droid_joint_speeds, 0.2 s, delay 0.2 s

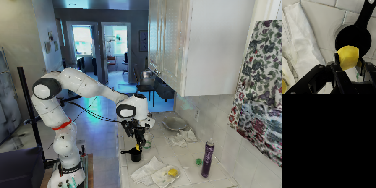R joints -3 -18 -12 -142 -3 125 -17, 421 -105 110, 0 2 -100, -9 100 2, 32. Camera 173 -894 769, 29 89 -35, 95 -31 0

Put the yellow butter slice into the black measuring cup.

[0.01, -0.07, 0.03, -0.06, 0.03, 0.00, 0.08, 1.00]
